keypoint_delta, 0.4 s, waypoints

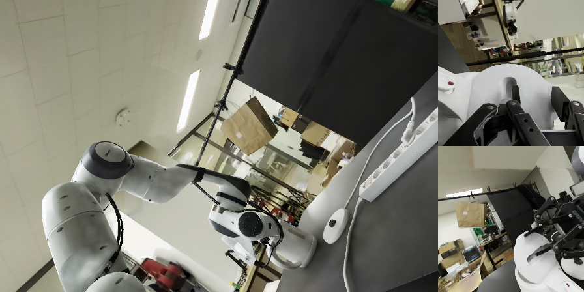R 102 103 1119, 6 14 99, 20 -97 12, 42. Camera 337, 28 -17 94, 52 85 0

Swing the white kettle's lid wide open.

R502497504506459506490537495
